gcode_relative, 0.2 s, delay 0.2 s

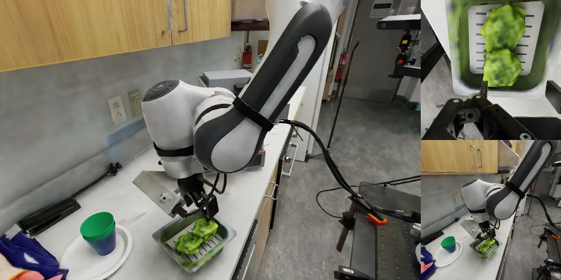R 522 201 114, -3 -20 -98, 99 -16 1, 73. Camera 241 512 545, 53 -70 -47, -80 -59 -3

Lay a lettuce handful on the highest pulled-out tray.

G91 G1 X-0.5 Y0.1 Z-0.4 A-0.1 B-0.1 C0.1 S72.4
